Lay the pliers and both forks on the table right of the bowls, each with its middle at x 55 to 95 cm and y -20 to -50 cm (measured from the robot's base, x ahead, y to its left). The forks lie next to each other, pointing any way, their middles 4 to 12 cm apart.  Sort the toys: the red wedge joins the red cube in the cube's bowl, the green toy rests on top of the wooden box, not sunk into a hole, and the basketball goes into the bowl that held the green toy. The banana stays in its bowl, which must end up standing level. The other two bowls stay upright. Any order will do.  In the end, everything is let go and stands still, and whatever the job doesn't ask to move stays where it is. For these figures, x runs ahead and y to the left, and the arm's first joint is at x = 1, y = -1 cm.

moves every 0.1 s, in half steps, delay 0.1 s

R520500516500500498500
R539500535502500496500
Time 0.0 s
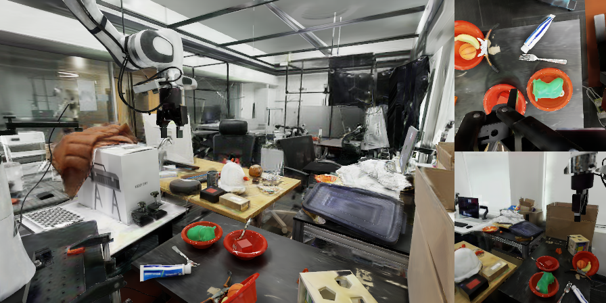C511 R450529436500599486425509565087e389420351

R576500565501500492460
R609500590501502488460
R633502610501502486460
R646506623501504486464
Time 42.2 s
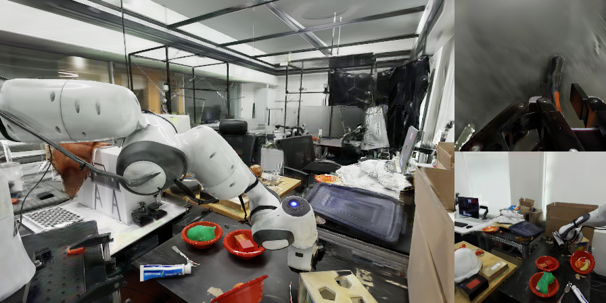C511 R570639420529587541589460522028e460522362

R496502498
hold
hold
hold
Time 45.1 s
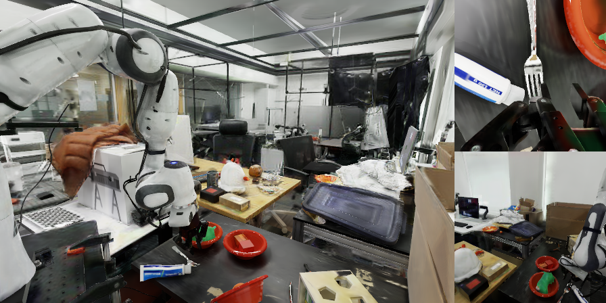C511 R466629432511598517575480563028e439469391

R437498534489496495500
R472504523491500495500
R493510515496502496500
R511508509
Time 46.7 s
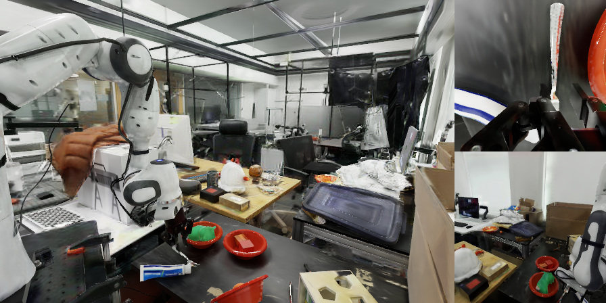C511 R454631438512599511573483567028e424469404

hold
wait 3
R501518506
R501538510502498500500
R503550512
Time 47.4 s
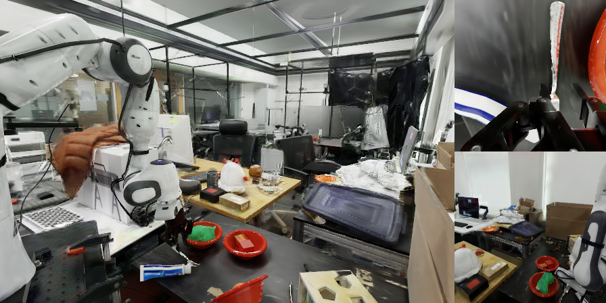C511 R455632438512599511573483567028e425470404

R503556512
R505548512
R505540512
R507528511
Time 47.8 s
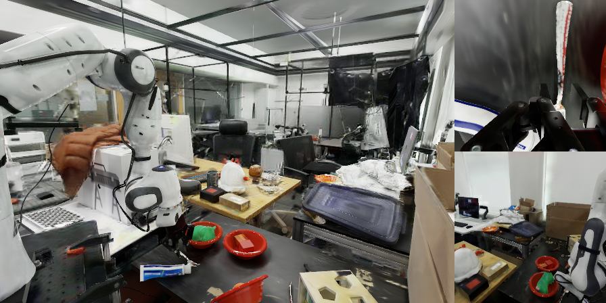C511 R455638438512599510573484566028e426476406

R505520510
R505512510
R505508508
R503504506
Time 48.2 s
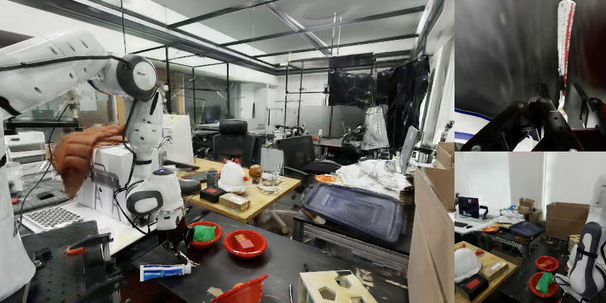C511 R455641439512599510573484566028e426478406

R503504506
R502504504
R502504504
R500504504
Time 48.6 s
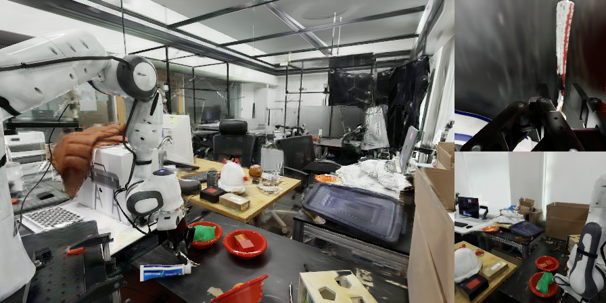C511 R455641439512599511573484567028e426479406

hold
hold
hold
R500498502500498498471
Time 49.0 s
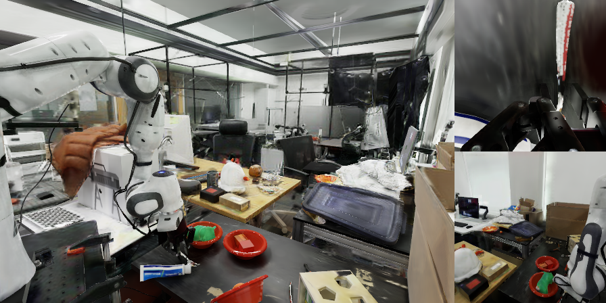C511 R456642439512599512572483567028e428480406

R500498500500498498471
R500500498498498500473
R500500498498500500483
R500500498498500500492
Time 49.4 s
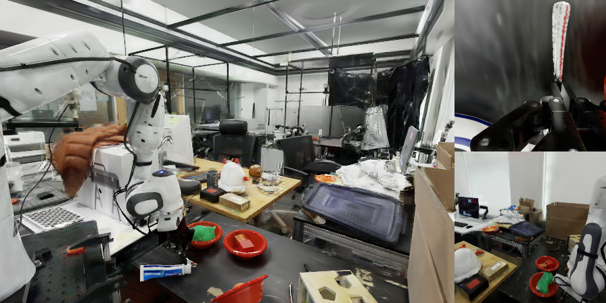C511 R456641440513598512572482567007e428480406

R500500498498500500493
R500500498498500500493
R500500498498500500493
hold
hold
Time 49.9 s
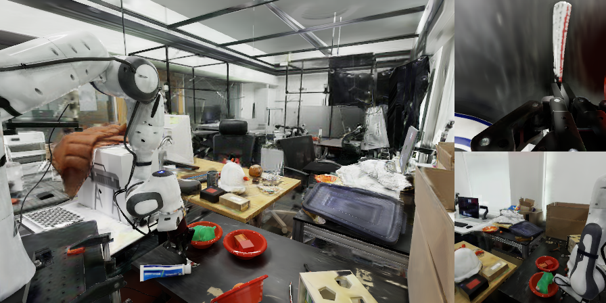C511 R456641440513598512572482568007e428480406

hold
hold
hold
hold
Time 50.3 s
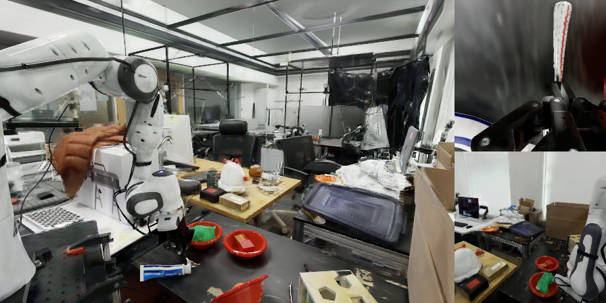C511 R456641440513598512571482568007e427480406

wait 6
R498480496500490502493
R498458498500478502493
R498424498500478502493
R498390496500486502493
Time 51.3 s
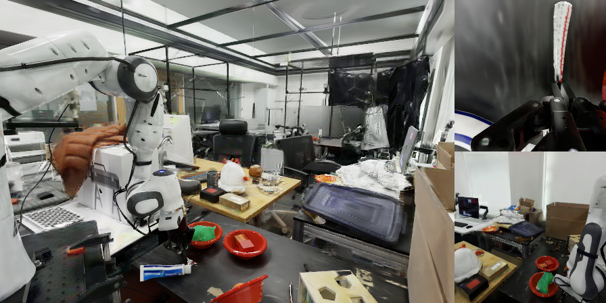C511 R456641440513598512569483571007e427478406

R528368481500494502493
R557358469
R596384451500500502493
R623414438
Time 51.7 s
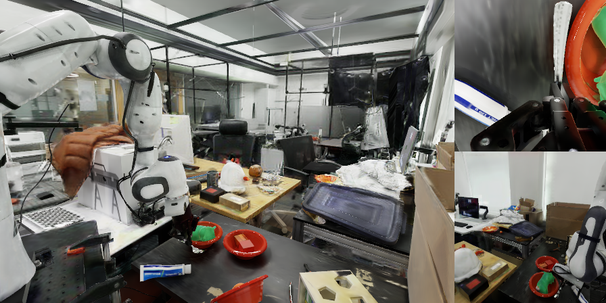C511 R463626440512598512567482572007e426467401

R638450433500500502493
R648474430500500502493
R655490439
R656496449502500500493
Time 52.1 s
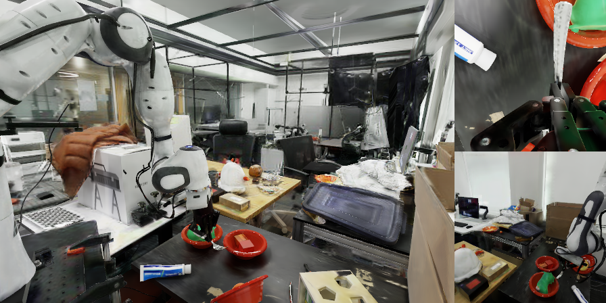C511 R484618430512599511569483571007e432460392

R659500455
R661508457502500498493
R663512459
R665516459500500500493
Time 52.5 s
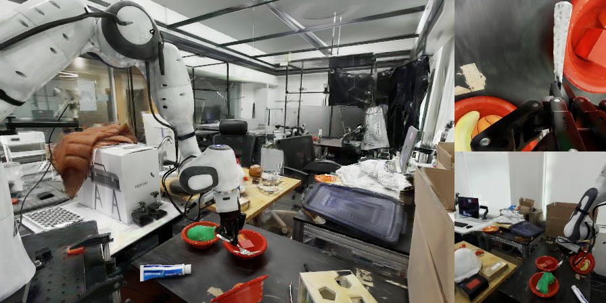C511 R507616421512599512570483569007e440463385

R667516458
R671518456502500498493
R673524456
R674532454502500498493
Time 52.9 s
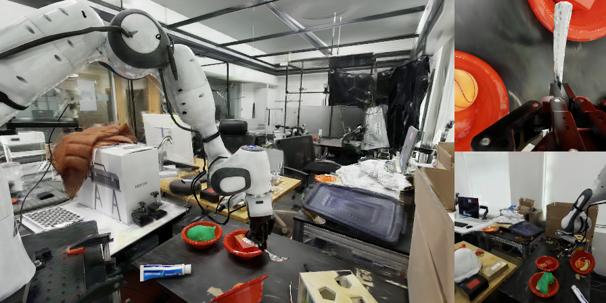C511 R531615414511599512572484568007e448470380

R661560457500502498493
R649586462
R606612476500502496493
R567626490
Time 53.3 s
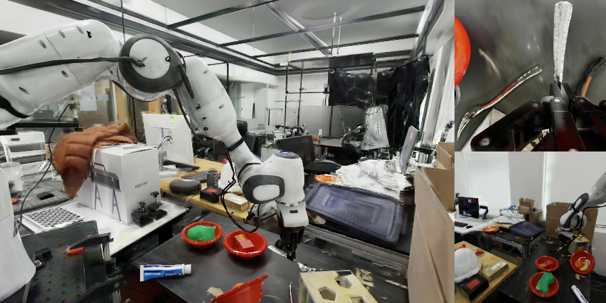C511 R551620407511599512573484566007e455484376

R540614494
R528594497
R528564495
R529542491
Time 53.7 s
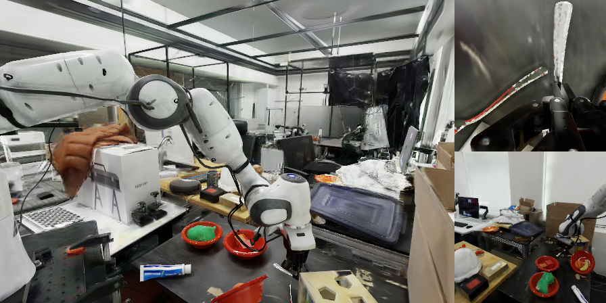C511 R555636406511599511572485567007e458500375

R527528487
R525522486
R519516486
R517512488
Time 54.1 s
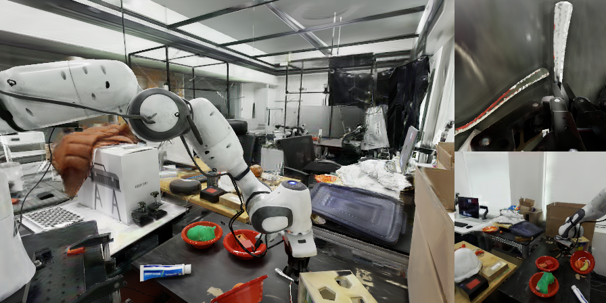C511 R556640406512599512572484567007e458506374

R513510489
R513508489
R511506489
R511506489
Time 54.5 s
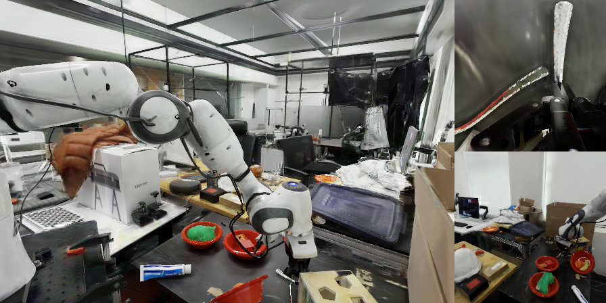C511 R557640405512599512572483567007e458507374

R509506491
R508506495
R504504500
R502502504
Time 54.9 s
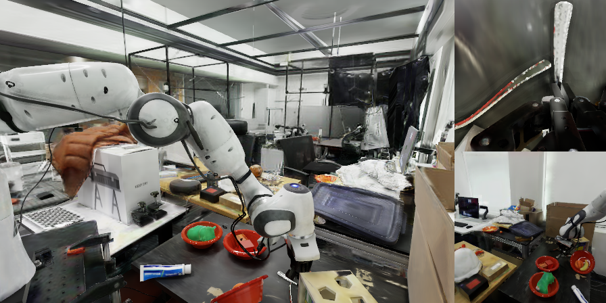C511 R558641404512599512573483567007e459508372

R501500506500502500519
R500498504500500498519
R500498502500500500519
R500500500498500500511
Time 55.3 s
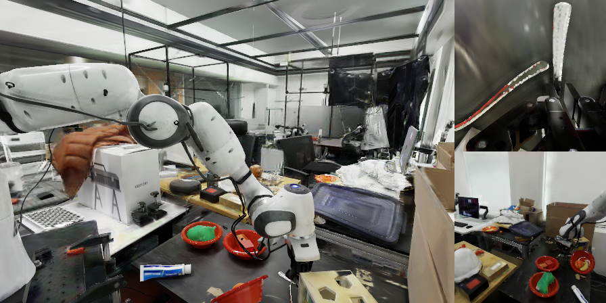C511 R558641404512598512573483566019e459508372

hold
hold
hold
hold
hold
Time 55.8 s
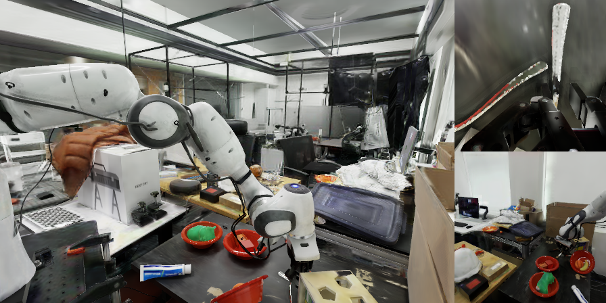C511 R558641405513598512573483566026e459508372

hold
hold
hold
hold
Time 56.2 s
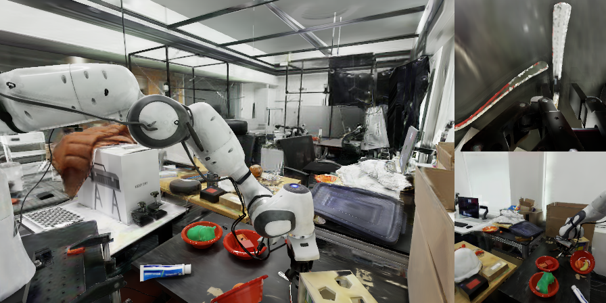C511 R558641404513599511573483566026e459508372

hold
hold
hold
R498472500498500498500
